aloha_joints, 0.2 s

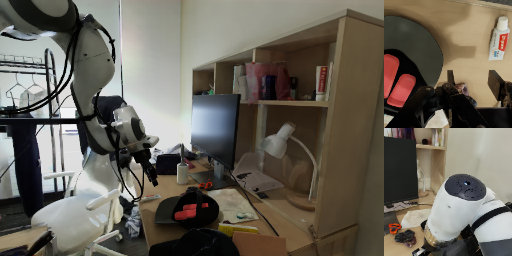R joints 26 20 -2 -133 -44 167 70, 517 253 124, 33 -2 -94, 4 100 -1, 48. Camera 225 -489 483, 55 82 -15, 83 -55 2
[0.457, 0.341, -0.035, -2.323, -0.772, 2.917, 1.224, 0.55]

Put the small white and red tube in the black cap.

[0.505, 0.430, -0.012, -2.262, -0.844, 2.985, 1.172, 0.55]
